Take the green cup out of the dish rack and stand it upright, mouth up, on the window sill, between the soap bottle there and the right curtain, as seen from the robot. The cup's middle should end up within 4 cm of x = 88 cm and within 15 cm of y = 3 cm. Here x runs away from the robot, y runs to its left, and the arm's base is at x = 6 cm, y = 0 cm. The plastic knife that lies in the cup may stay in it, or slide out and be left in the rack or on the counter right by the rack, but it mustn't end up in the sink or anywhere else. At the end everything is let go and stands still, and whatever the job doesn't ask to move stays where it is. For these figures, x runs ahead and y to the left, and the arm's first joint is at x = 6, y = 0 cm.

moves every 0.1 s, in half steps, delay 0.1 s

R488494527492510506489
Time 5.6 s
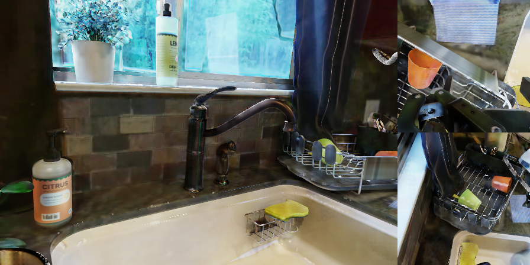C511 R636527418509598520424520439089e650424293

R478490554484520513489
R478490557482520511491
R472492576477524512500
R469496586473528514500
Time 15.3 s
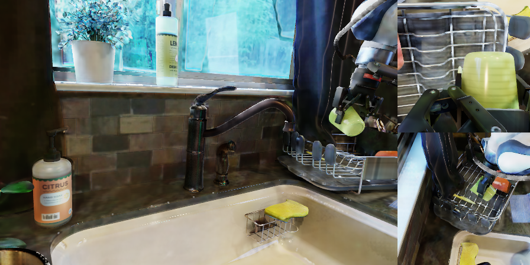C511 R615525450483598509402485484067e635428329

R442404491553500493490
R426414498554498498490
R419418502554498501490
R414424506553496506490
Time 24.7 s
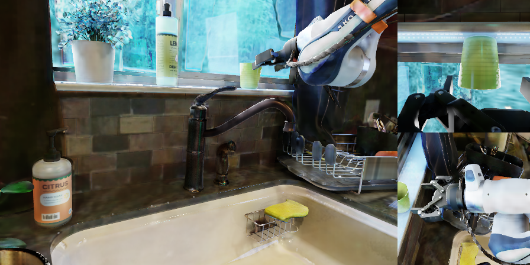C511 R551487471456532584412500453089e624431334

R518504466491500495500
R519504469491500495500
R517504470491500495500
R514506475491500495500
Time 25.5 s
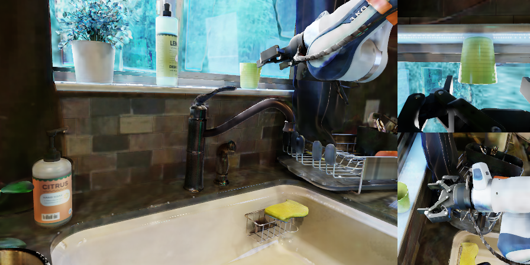C511 R553486467456534583412500453089e626429329

R508510488494500498500
R506506490
R504504493
R501502496
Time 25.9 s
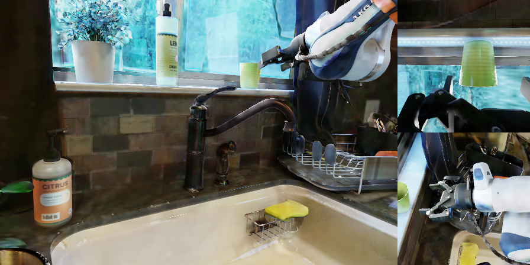C511 R554487466457536582411500453089e627428329

hold
hold
hold
hold
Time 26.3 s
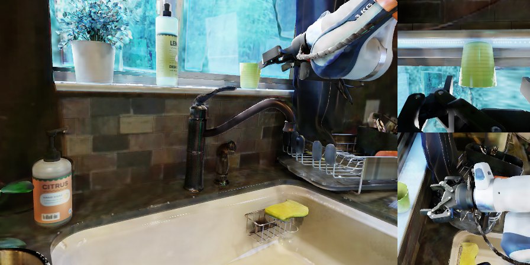C511 R554487465457537582412500453089e627428328

hold
hold
hold
hold
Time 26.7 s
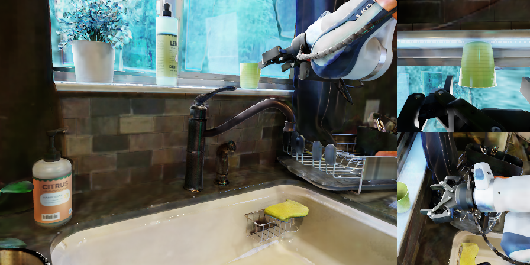C511 R554487465457537582412500453089e627428328

hold
hold
hold
hold
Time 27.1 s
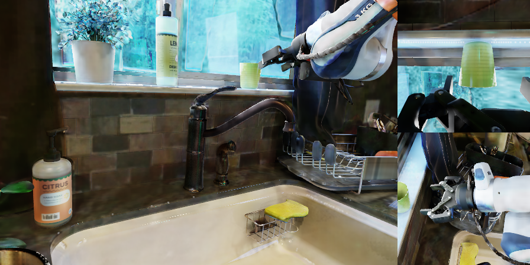C511 R554487465457537582412500453089e627428328

hold
hold
hold
hold
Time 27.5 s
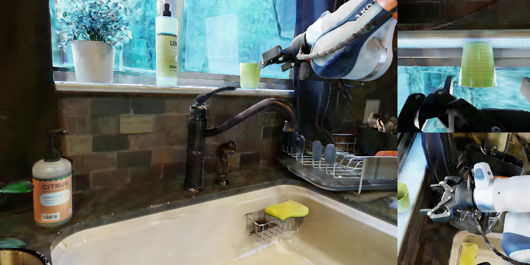C511 R554487465457537582412500453089e627428328

done
